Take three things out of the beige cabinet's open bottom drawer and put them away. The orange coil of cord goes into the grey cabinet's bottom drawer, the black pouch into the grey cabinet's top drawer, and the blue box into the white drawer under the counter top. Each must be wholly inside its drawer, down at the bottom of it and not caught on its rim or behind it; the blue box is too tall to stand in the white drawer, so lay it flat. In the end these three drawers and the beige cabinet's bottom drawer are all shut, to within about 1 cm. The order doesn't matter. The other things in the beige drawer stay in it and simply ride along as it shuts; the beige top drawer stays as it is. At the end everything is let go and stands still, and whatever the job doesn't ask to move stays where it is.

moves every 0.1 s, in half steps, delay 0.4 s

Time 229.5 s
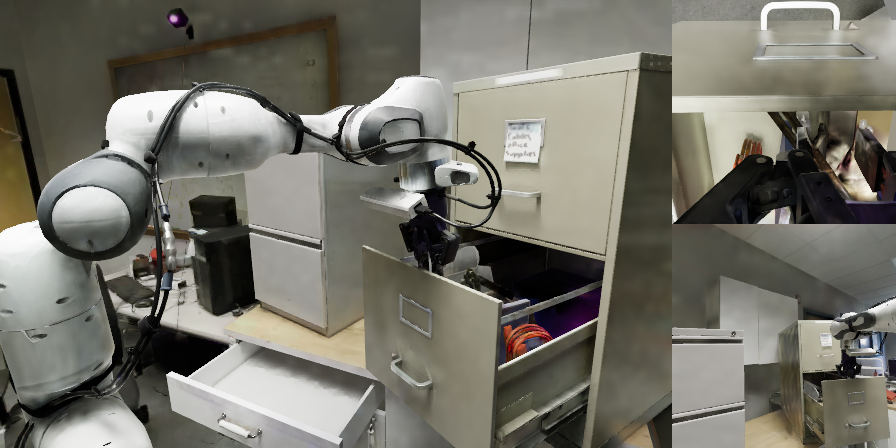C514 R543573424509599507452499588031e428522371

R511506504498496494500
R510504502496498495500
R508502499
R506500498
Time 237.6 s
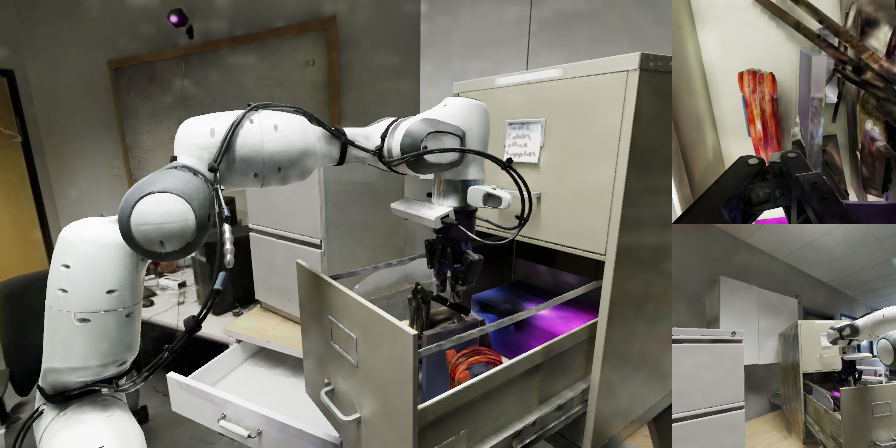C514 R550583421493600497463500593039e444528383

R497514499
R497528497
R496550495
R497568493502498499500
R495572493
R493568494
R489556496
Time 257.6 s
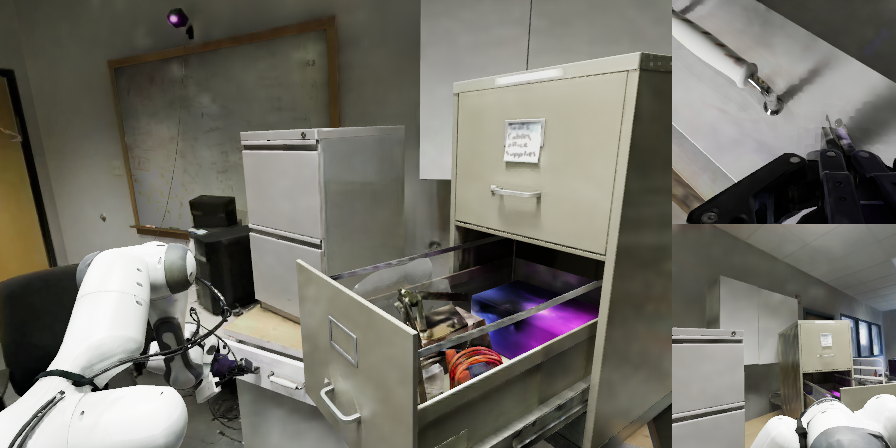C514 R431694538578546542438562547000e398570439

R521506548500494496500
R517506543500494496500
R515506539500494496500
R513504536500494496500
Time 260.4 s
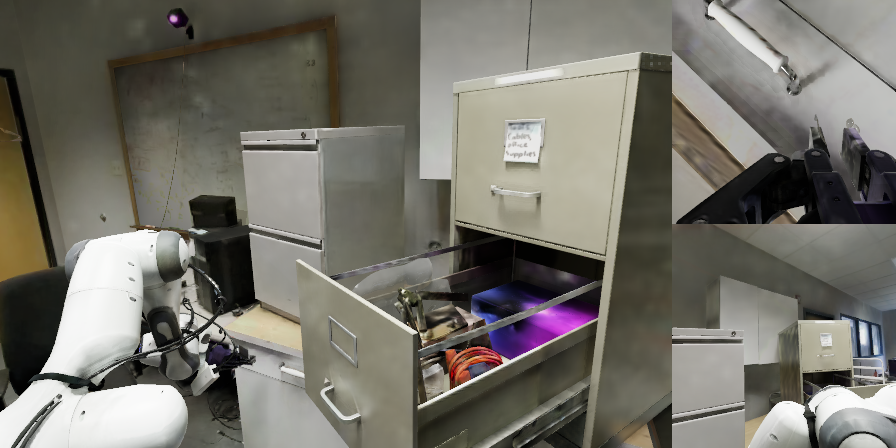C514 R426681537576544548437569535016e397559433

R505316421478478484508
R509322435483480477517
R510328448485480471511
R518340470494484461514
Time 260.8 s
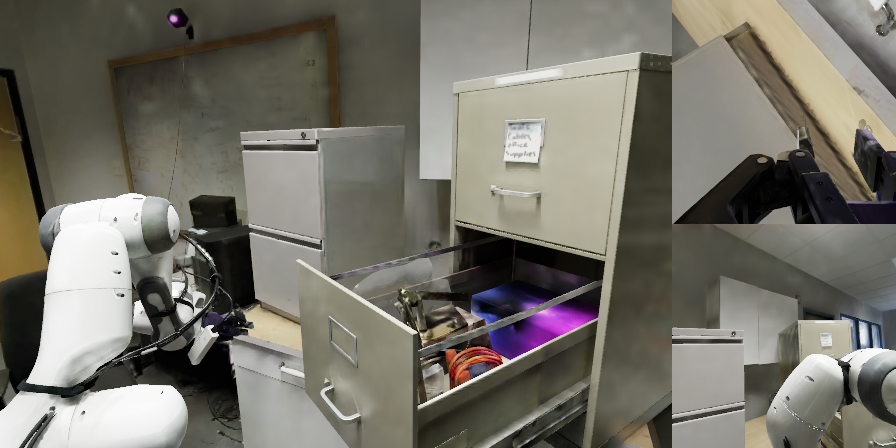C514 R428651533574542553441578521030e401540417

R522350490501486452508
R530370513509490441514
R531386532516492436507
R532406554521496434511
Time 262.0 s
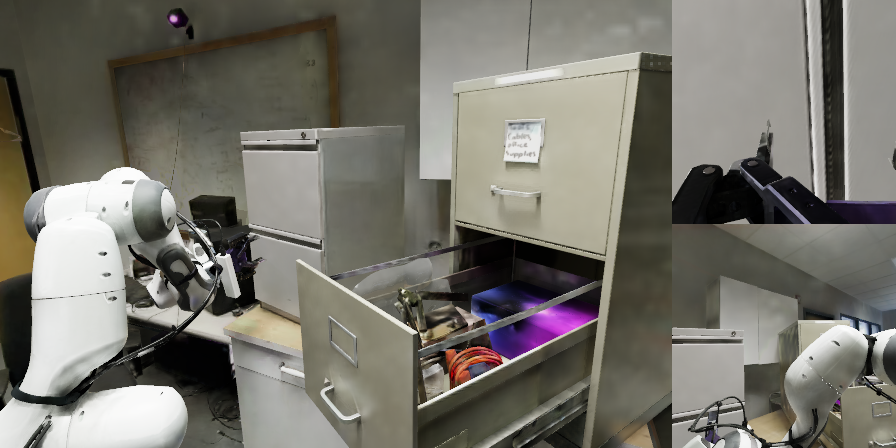C514 R441589551572477566510597522075e405534410

R491480524518494486500
R484486503514494496500
R482484493512496502500
R483486486512496502500
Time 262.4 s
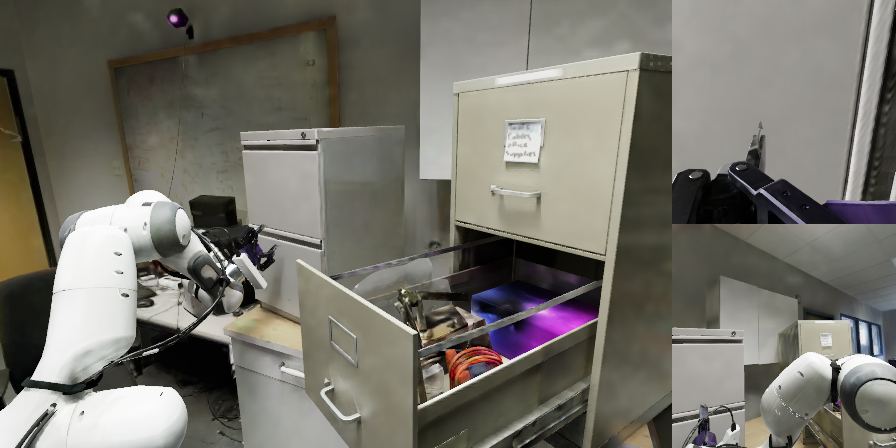C514 R447583565559449562537586535084e404546424

R485488485510496502500
R485494485508496503500
R488500488505496502500
R493502488
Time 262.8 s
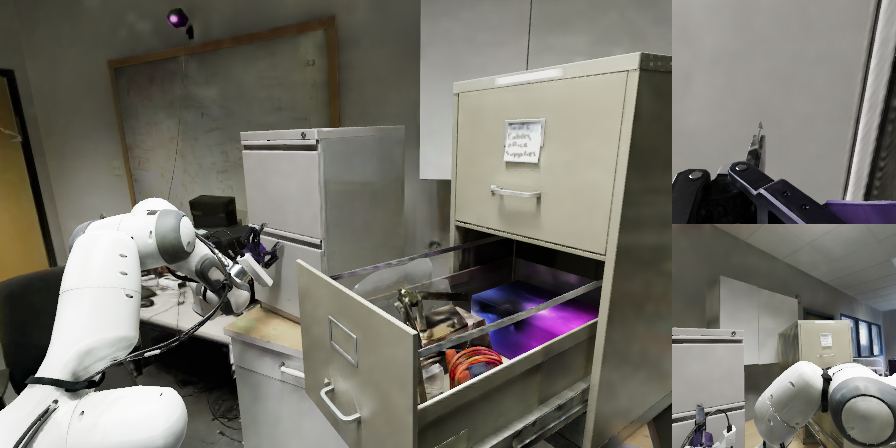C514 R448582568557445561541583537084e404550428

R498504490
R501502493
R502498495
R501496497
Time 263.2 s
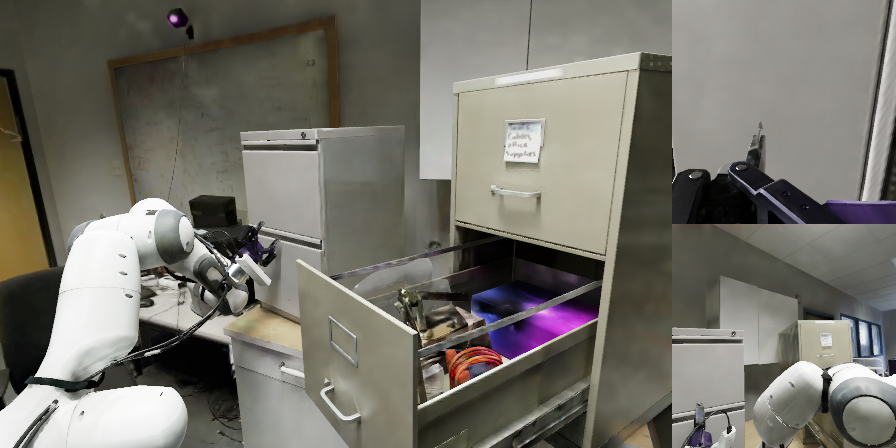C514 R446580567556442560539582542084e404550428

R501494497
R502494499
R502496499
hold
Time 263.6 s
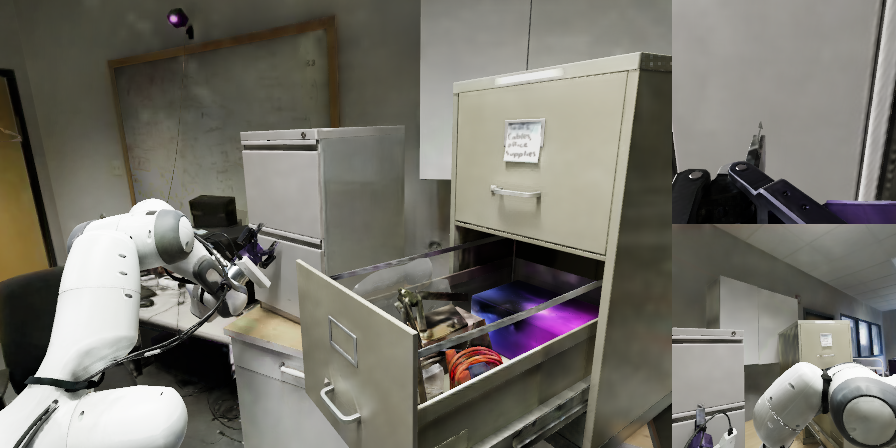C514 R445581567556442560539582542084e404550428

hold
hold
hold
hold
R502502514
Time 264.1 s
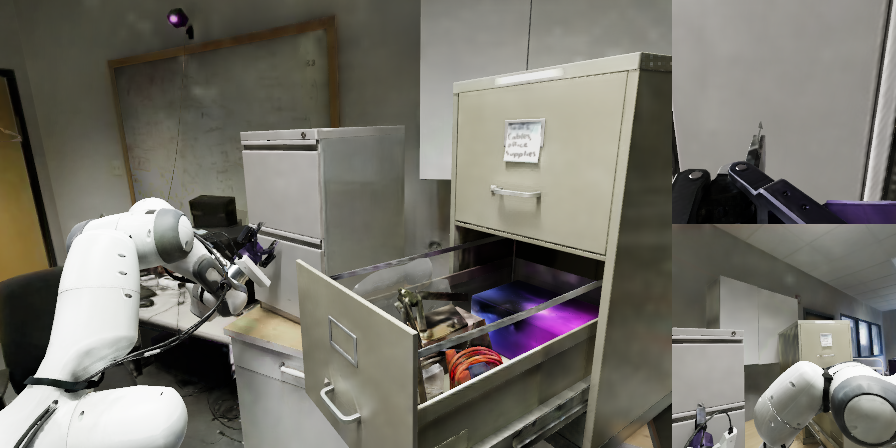C514 R445580566556442560539582543084e404550428

R503502527496500500500
R511502535
R518502540
R523502542
R524504546
R523508547
R520510546
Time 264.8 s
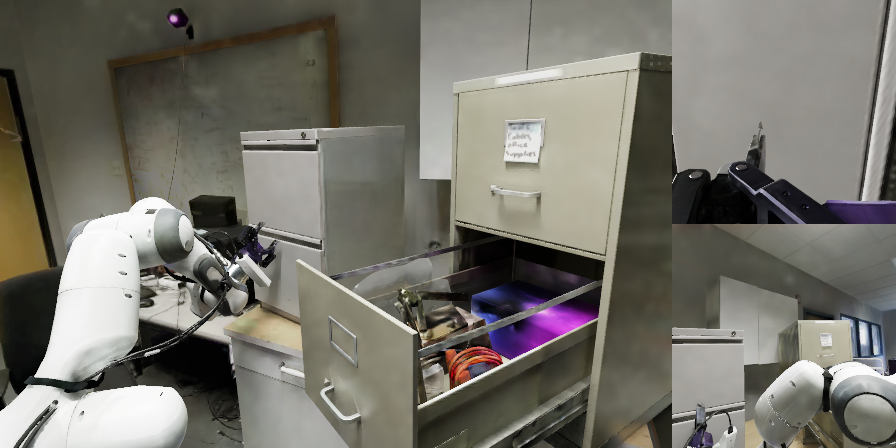C514 R446580567555443561538582542084e404550428

R514506542
R510504537
R506498530
R502490525
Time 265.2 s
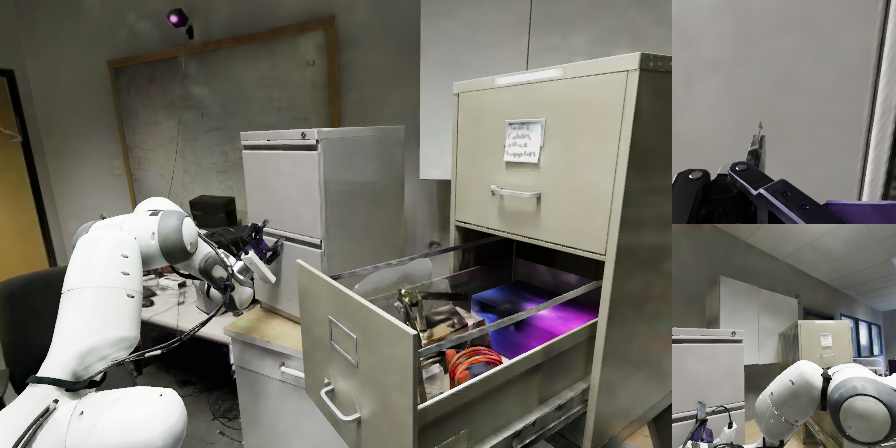C514 R449579570556444561538583542084e406550429

R497482519
R495472513
R495474513
R495480513
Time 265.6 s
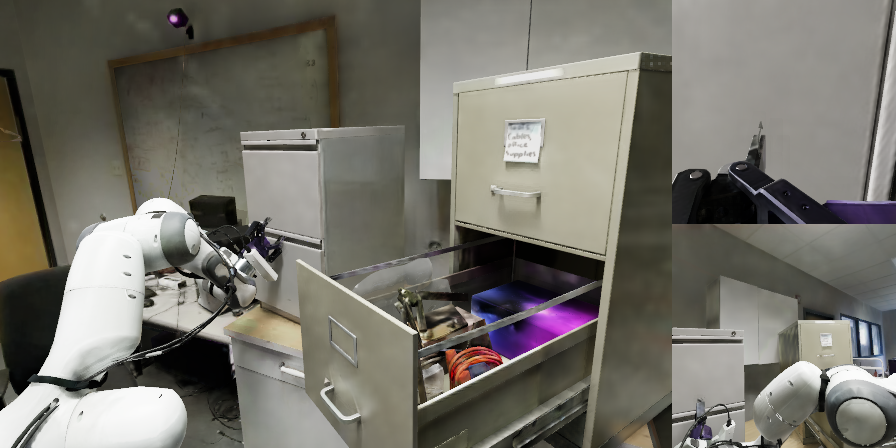C514 R450578572556443561538582542084e406552430

R497480512
R497480512
R497480512
R497480512
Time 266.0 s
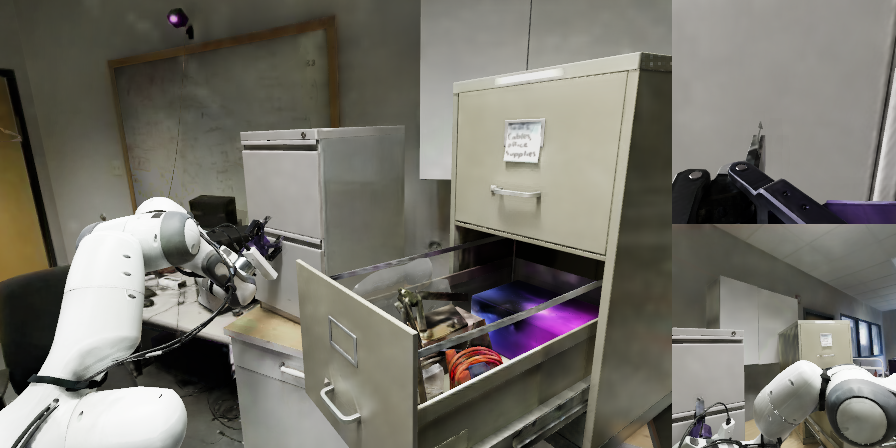C514 R450577572556443561539582542084e406551429

R497480512
R497480512
R496480511
R496480511
R496480511
R496480511
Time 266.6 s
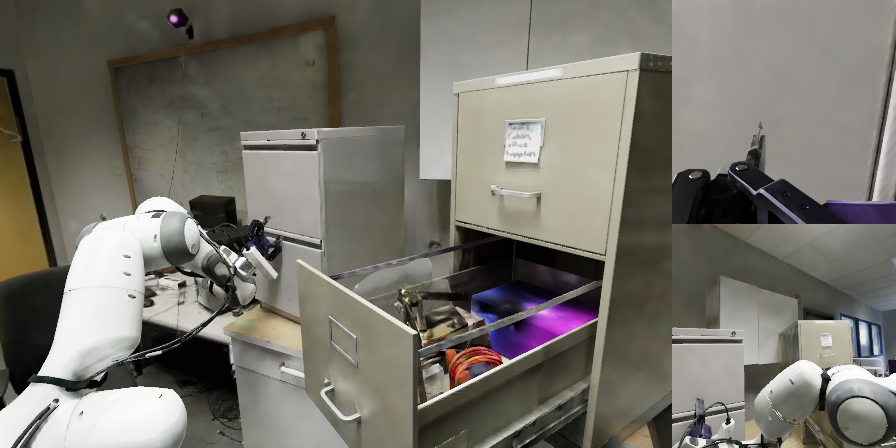C514 R450577572556444561539583541084e406551429

R496480511
R489482505
R483482496
R475482487
R466482478
R455482467
R447482458
R438482448
R432482440
R425482432
R421482428
R416482421
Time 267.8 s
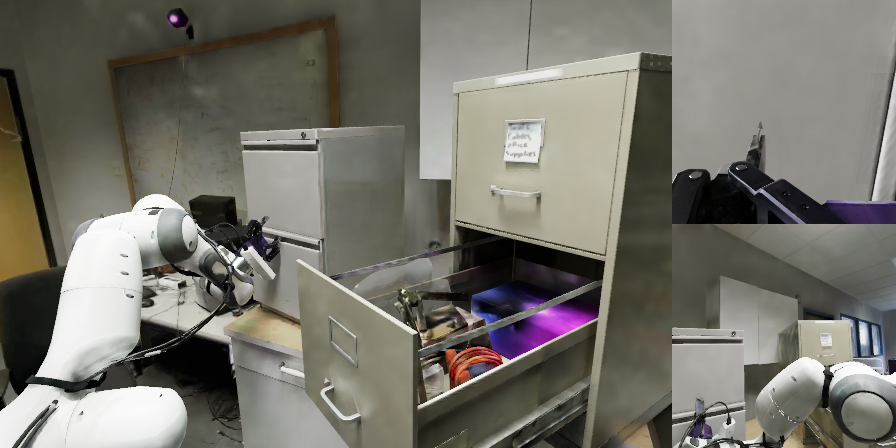C514 R448577570555445562538583540084e406549427

R411482416
R409482411
R405482406
R402482401
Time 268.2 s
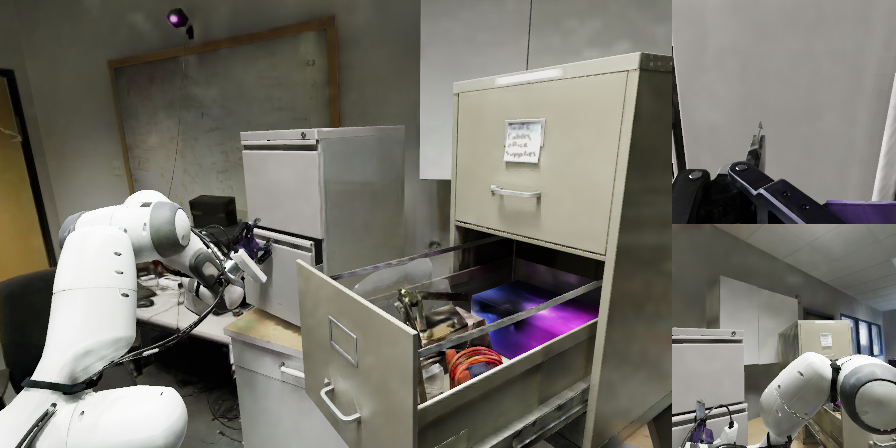C514 R442577564555445562538583540084e404545423

R401480397
R399480393
R397480390
R397480390
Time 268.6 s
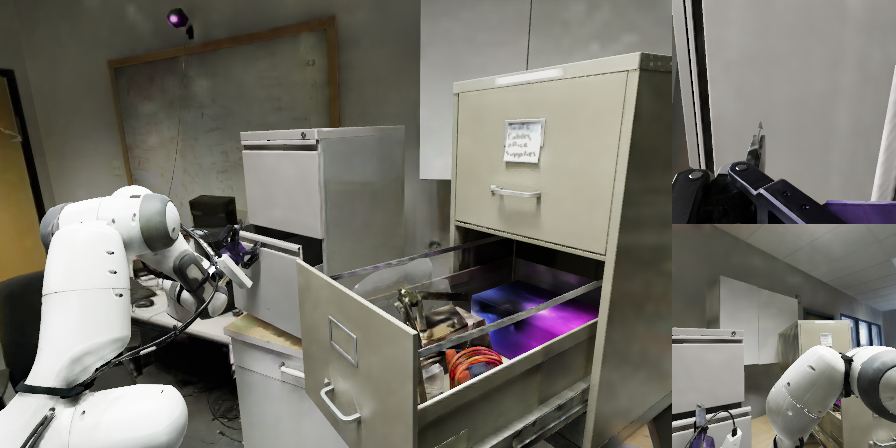C514 R433577554555445562538583540084e401540418

R398480392
R405480397
R412480403
R423480414
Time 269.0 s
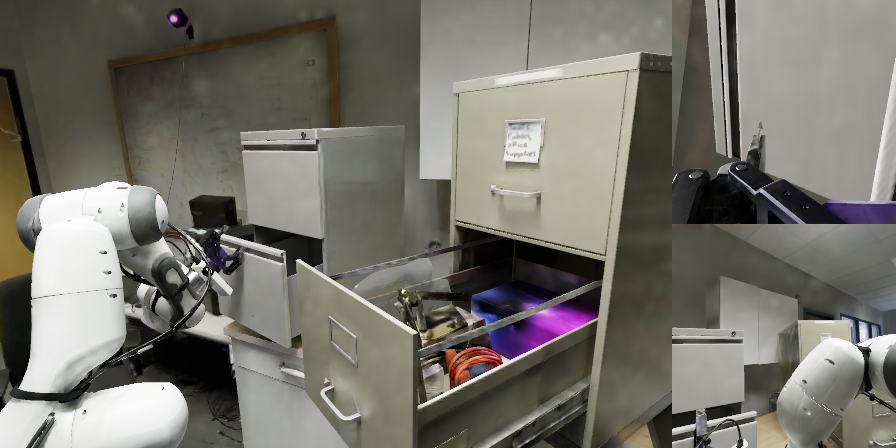C514 R421577542556445562538583540084e399535411

R431480421
R441480434
R448480442
R460480452506504498500
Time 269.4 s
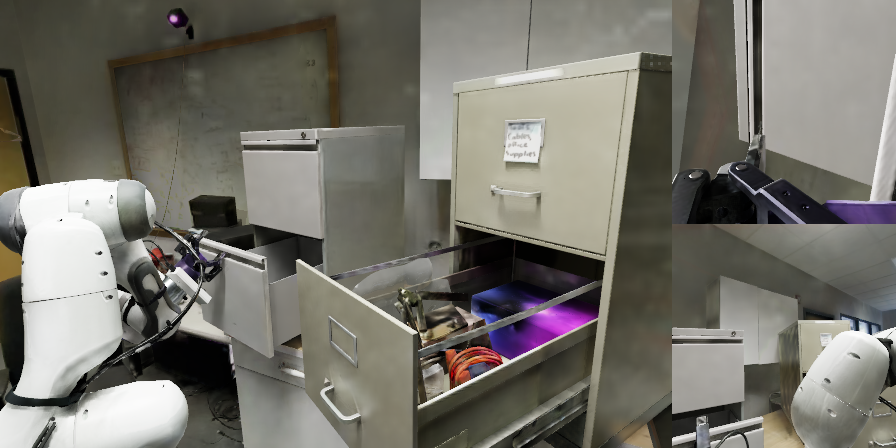C514 R410577530555445562538583540084e397532405

R465480461506504498500
R480486474499504503500
R490492487492504508500
R498502494486504513500
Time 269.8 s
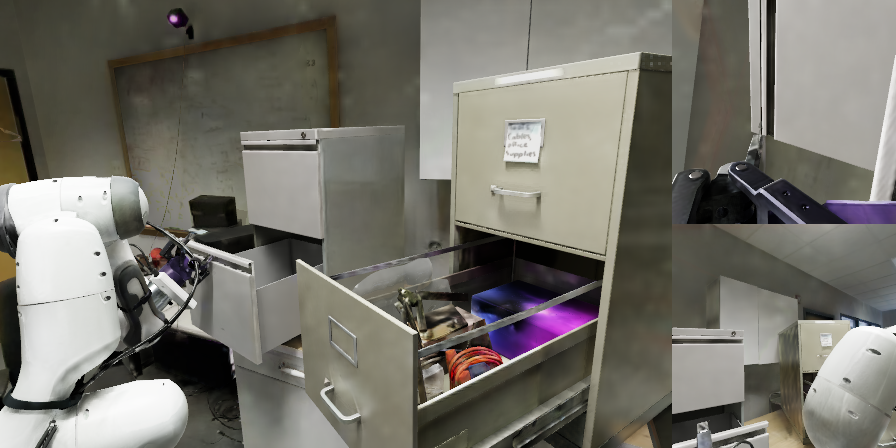C514 R403577523555445563537584540084e396530401

R502512499481504517500
R503512497484504513500
R504512494489506509500
R508510492493506505500
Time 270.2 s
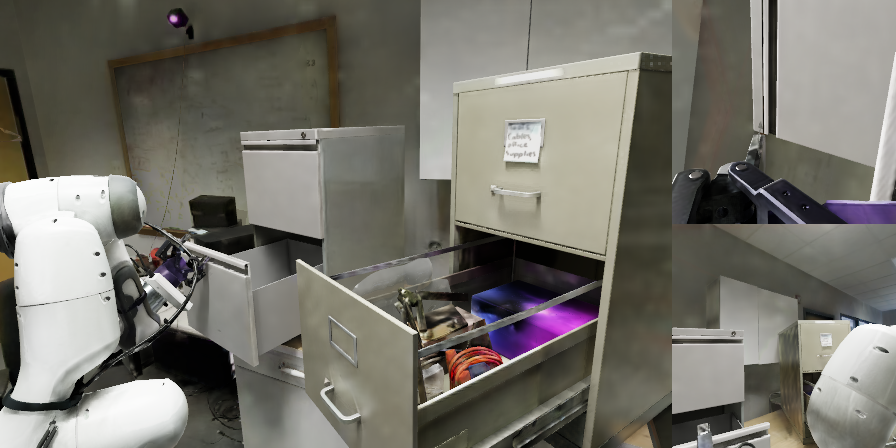C514 R402577522555446563537584540084e396529400

R506510493495506504500
R508510492495506504500
R508510492495506504500
R507508495496506502500
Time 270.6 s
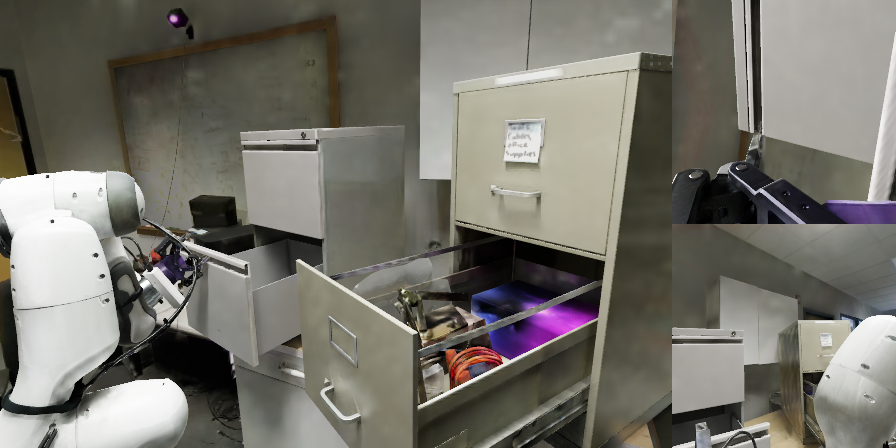C514 R401577523558453567531588535084e397527396

R506506498
R504504498
hold
hold
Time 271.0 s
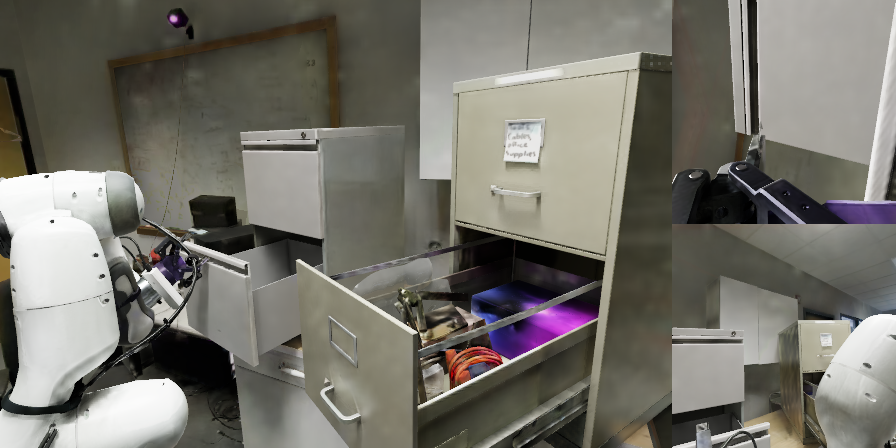C514 R401578522559454566531589534084e397527396

hold
hold
R494504496
R489506490
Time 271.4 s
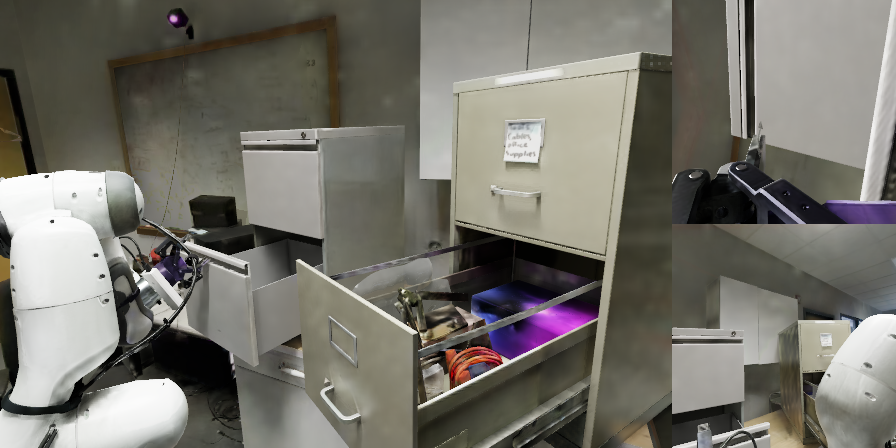C514 R402578521560455566531589532084e397527396

R480508478
R474506470
R465482459
R460454448
R476414454506508513500
R492382462506514528500
R511386476506522548500
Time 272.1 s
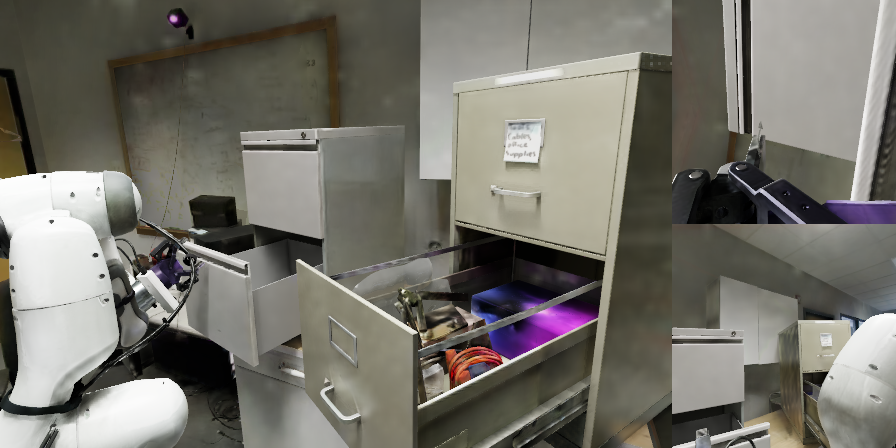C514 R399580520560457567530590531084e396527395

R520404491503528562500
R522424501503530571500
R522440510503532573500
R520448515504532575500
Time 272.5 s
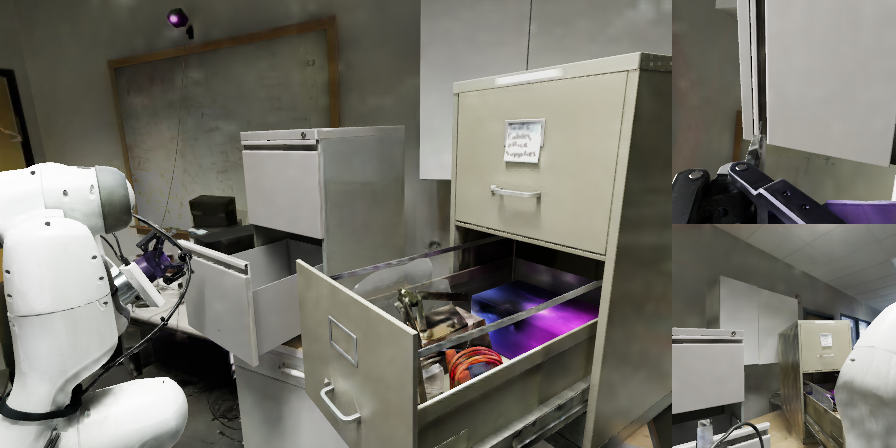C514 R395571513566461564524592531084e398525389

R521452517502534575500
R523452518502534575500
R527452521502534575500
R534454522501536574500
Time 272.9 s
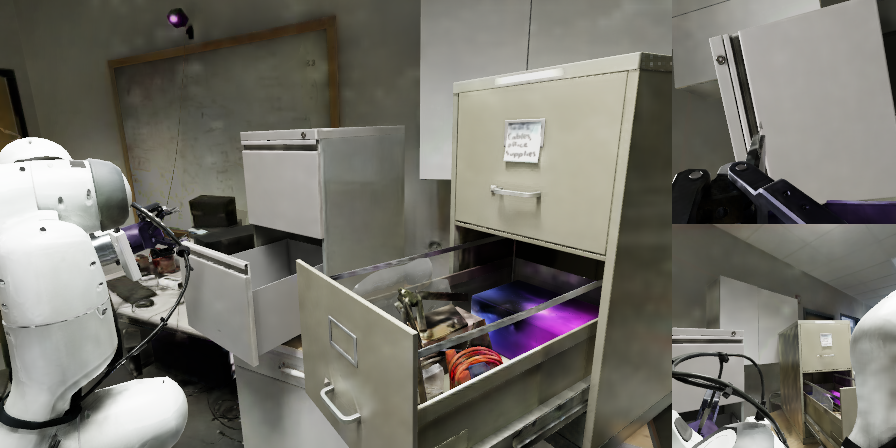C514 R399558511585488551495595531084e400522382

R540456522500536574500
R555460515499540572500
R567464508499542572500
R592470495496544567500
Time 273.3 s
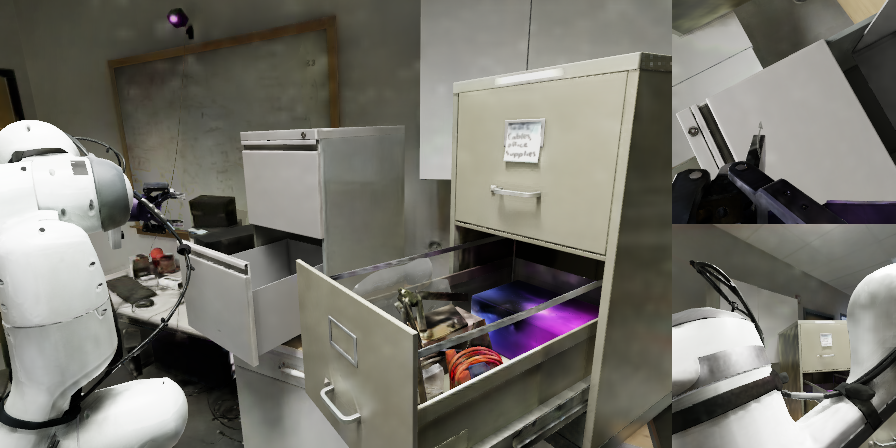C514 R402551509590522537464586536084e401522382

R611476484495544563500
R633484470492544556500
R647490462490542552500
R658498453491538543494
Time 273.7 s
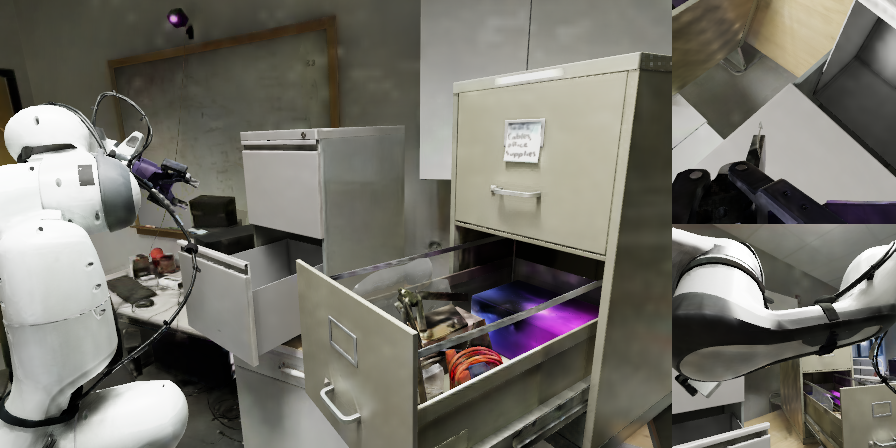C514 R410543509579556524440566545084e403523384

R662502447489536535494
R665506439488532532494
R663510433487532530500
R664510431487530530500
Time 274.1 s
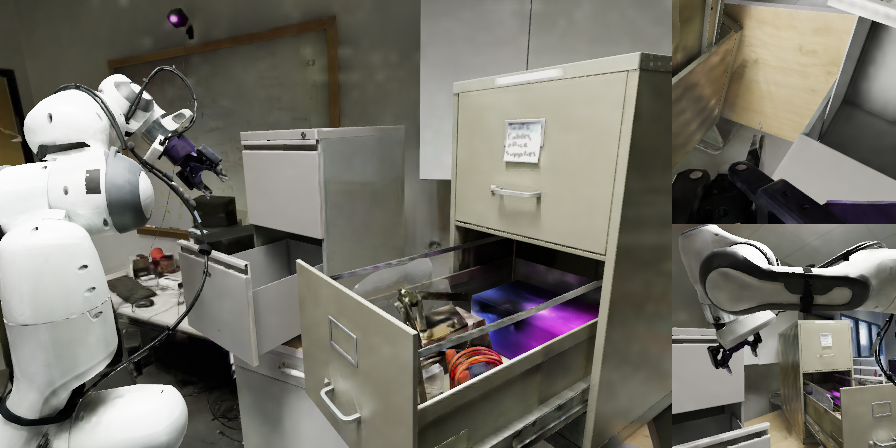C514 R429539504561578510432546556083e407523386

R664510431486530528500
R664508435486530528495
R665510439486530528495
R665514443486530528495
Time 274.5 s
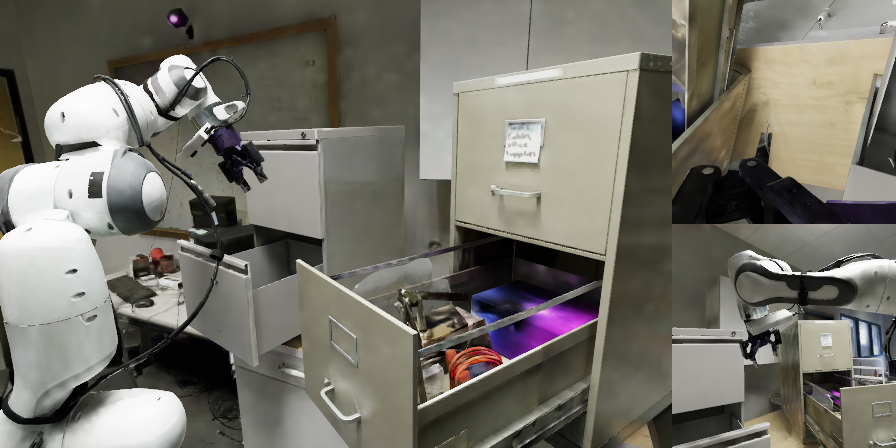C514 R451539497549587501433537564075e412523386

R668518444488530527500
R664526442487528525500
R665532437488526523500
R659544429489522520500
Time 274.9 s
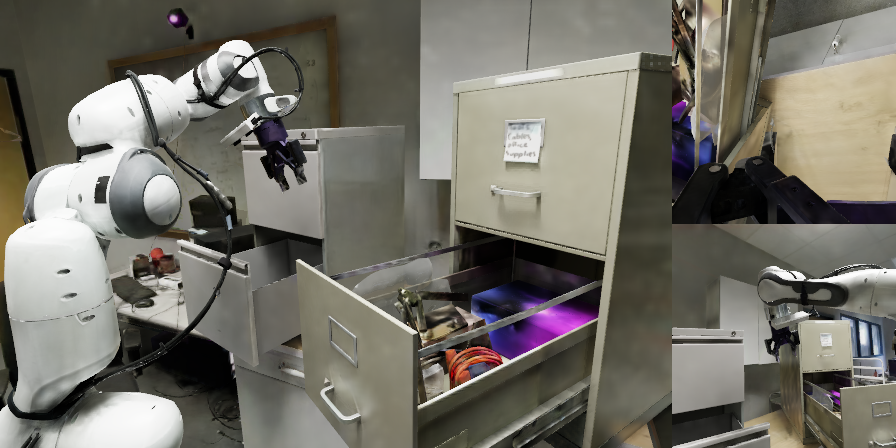C514 R479538484533594492437528573070e420524390

R654552422492520517500
R643566412493518514494
R633572401495516513494e555514485
R621582393500514509495
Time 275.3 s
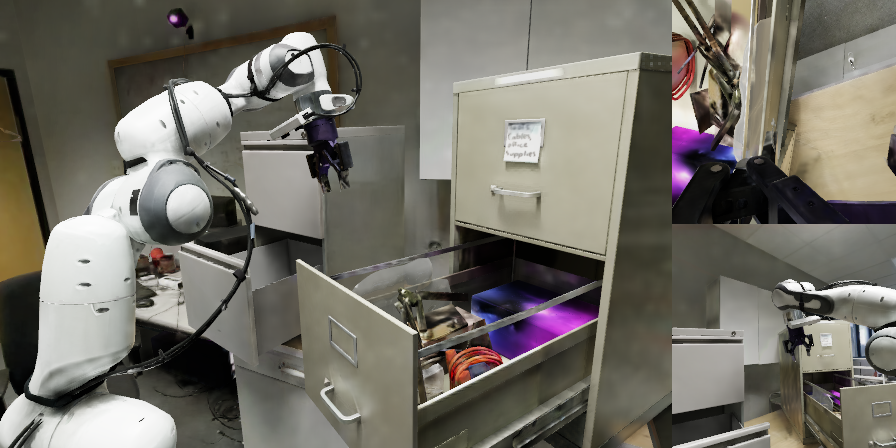C514 R504541473519597487443522579069e431530399

R614594387503512507500
R600608378505508507500
R584614372507506506500
R573618368509504505500
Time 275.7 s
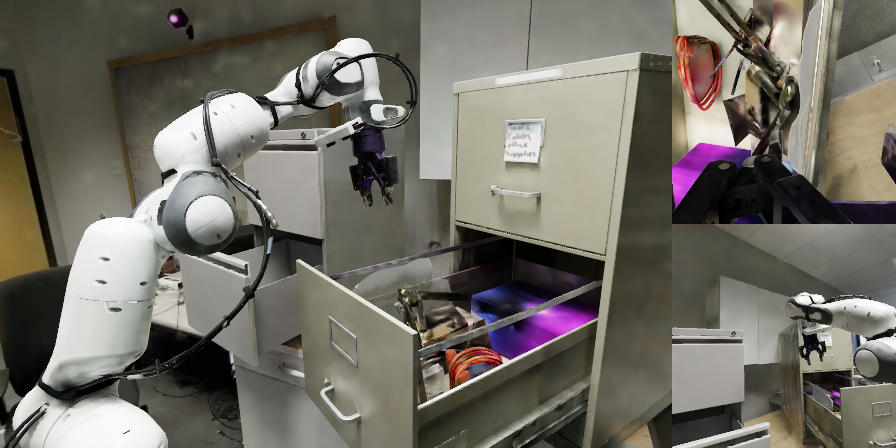C514 R526548460512598485448520583063e441534400

R566620366509504505500
R564622365509504505500
R564624367510504502500
R554612385508502503500
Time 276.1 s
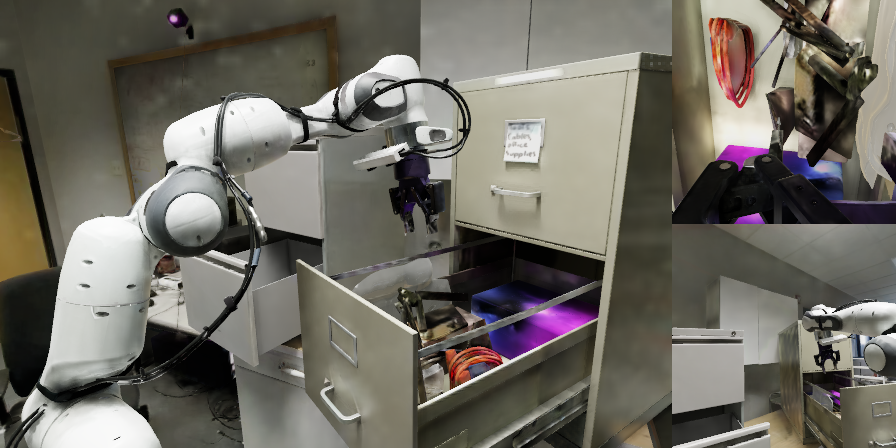C514 R545561443513598487451518585063e442531392

R546598401508502503500
R524566439
R506540469
R495522489
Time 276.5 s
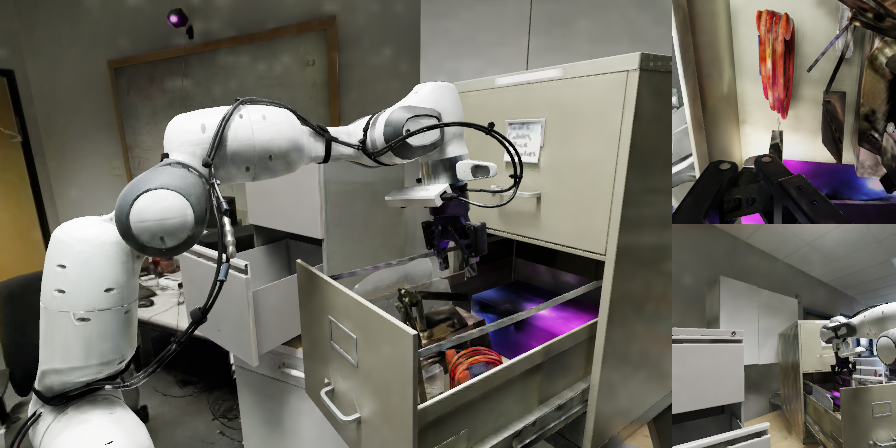C514 R558576424513599492452514587063e441528384

R491514495
R491514495
R493516494
R493514494
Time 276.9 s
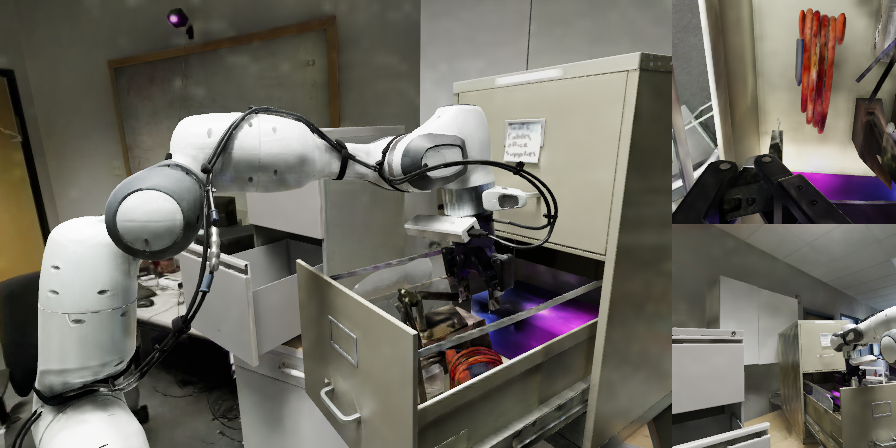C514 R564585415513599495453511587063e441527381

R497510497
R499504498
hold
hold
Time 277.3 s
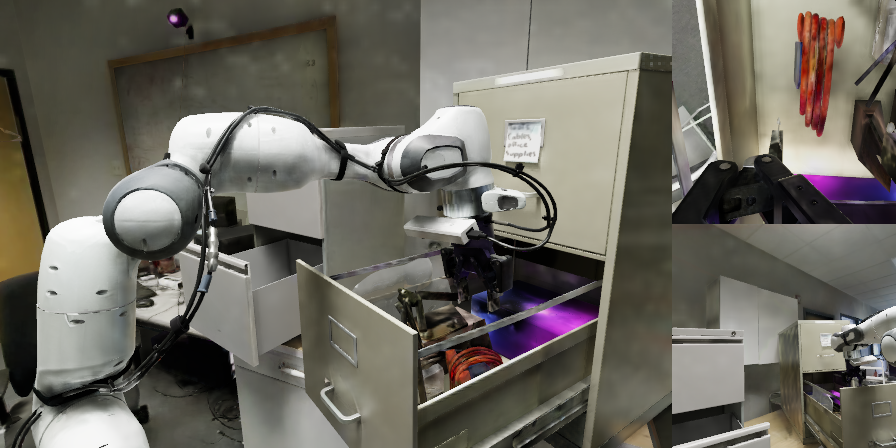C514 R563585415512599495453510587063e441527381

hold
R506518498499502498492
R511538495499504498492
R515564494498506496491
R517580493498506496500
R516582491499506498500
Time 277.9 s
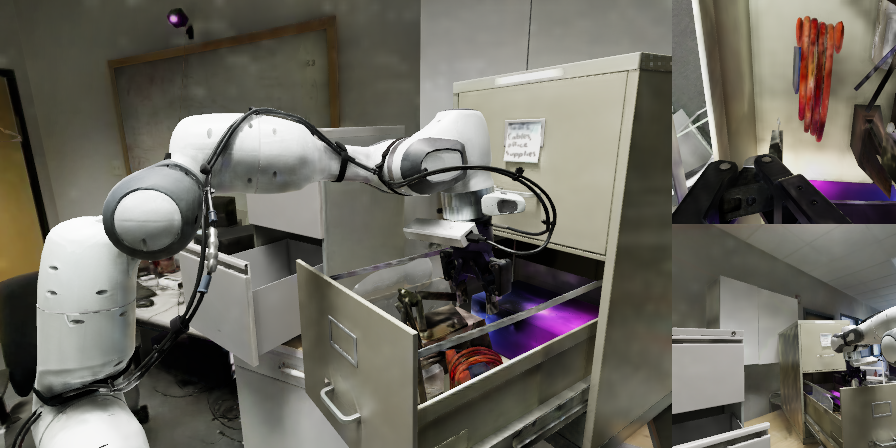C514 R563587414512599495452510587061e441527381

R516576491499506498500
R516568491499506498500
R515562495499506498500
R514560496
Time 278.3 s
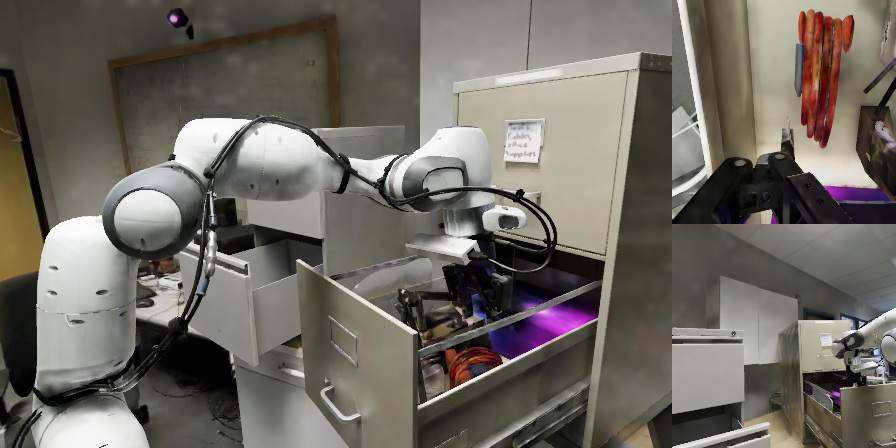C514 R564595414513599495453510588050e441527381

R514560498
R513544499498504501460
R513528499498504501460
R512514502500504500460
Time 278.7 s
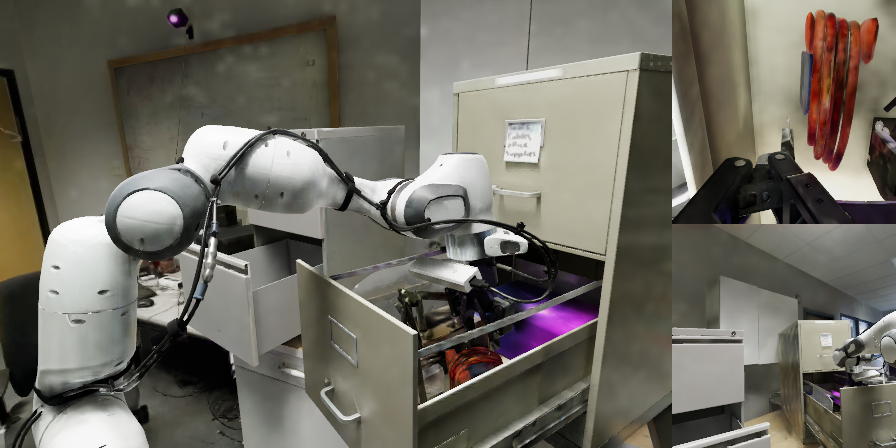C514 R565604413514599495453511588050e442527381

R512506502500504500462
R511504500500504500470
R511504500500504500470
R511504500500504500470
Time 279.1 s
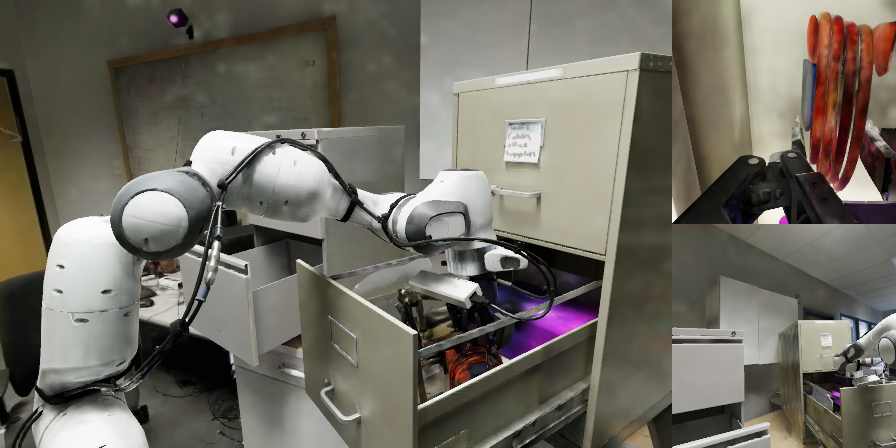C514 R565610413514599494454511588034e443528382

R510504502
R510504502
R507504501
R504504500
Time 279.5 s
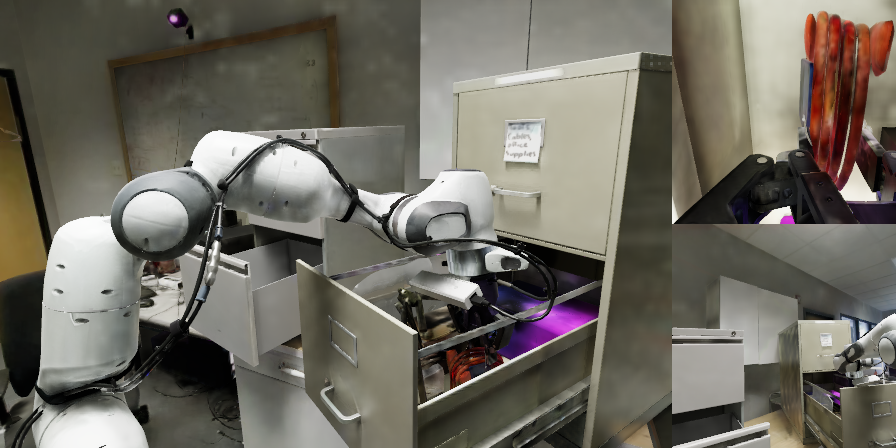C514 R566610413514599495454511588031e443528382

R500490500
R496474502
R493446503
R488418503
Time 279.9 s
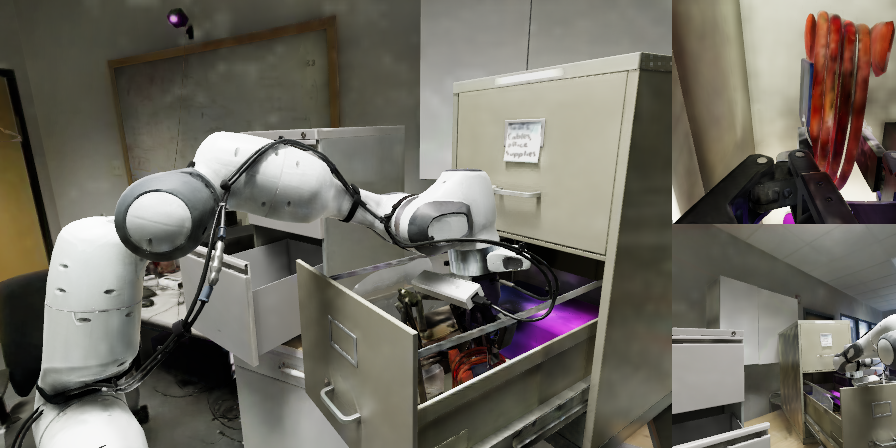C514 R567610413514599495456511589031e443528382

R481384506
R474358505
R467344504506496498490
R461336500509494496490
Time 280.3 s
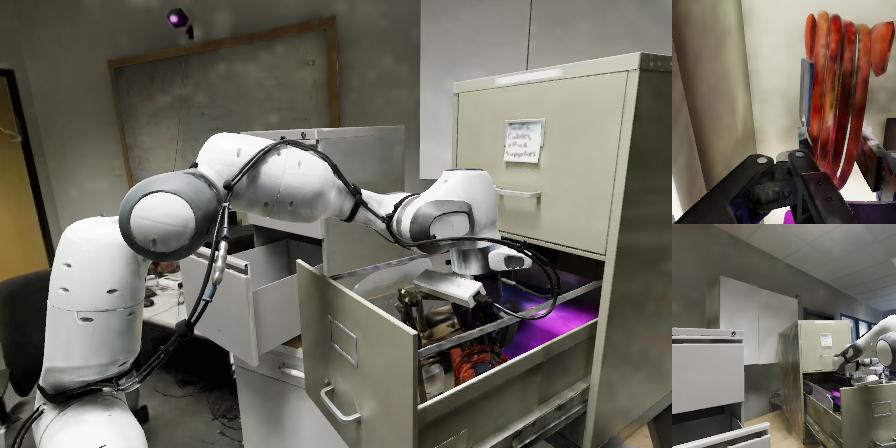C514 R568609413514599494456512589031e444529383

R456332495515492494490
R450332491517490493490
R450350491517488493490
R452370490515488494490
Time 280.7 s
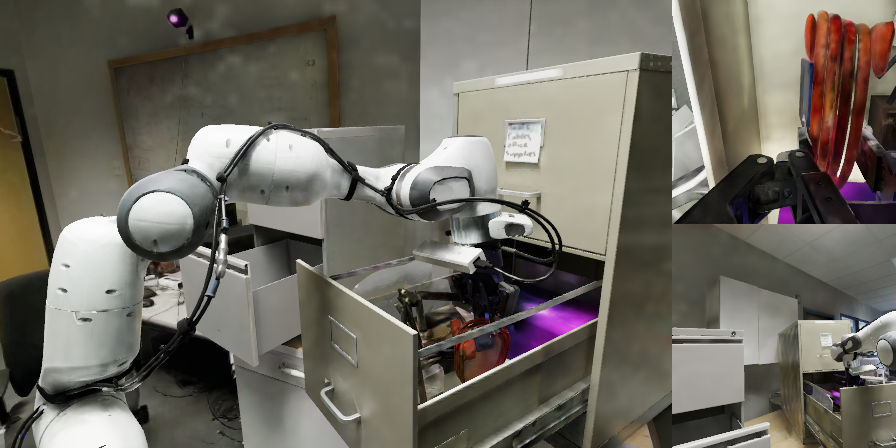C514 R568594415515599496456511589031e443528382

R460412489510490498490
R466446491506490499490
R473468492503492503490
R475478493502492504490
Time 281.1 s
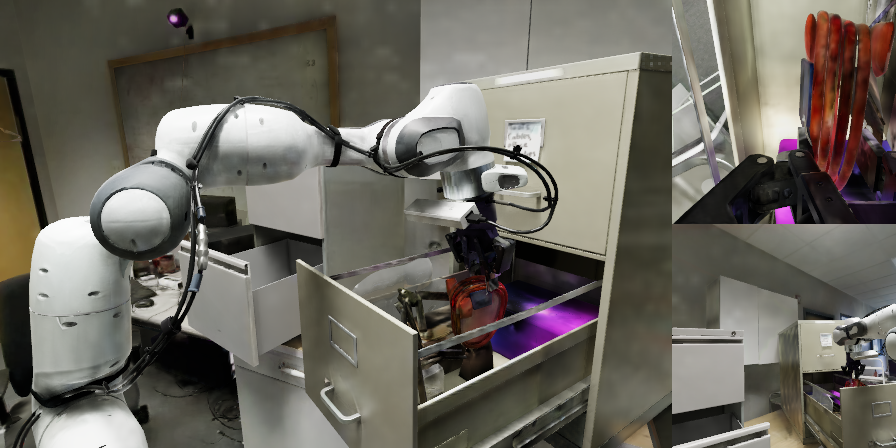C514 R565573416520598503455507589031e439526378

R476478491501494502490
R478478490501494502490
R481478491
R483480492
